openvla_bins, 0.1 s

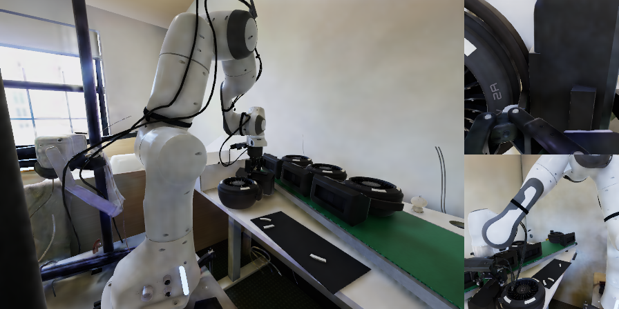R 112 116 952, -1 98 19, 58 -15 80, 85. Camera 381, 1 -98 -20

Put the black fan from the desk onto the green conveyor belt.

128 128 128 128 128 128 239
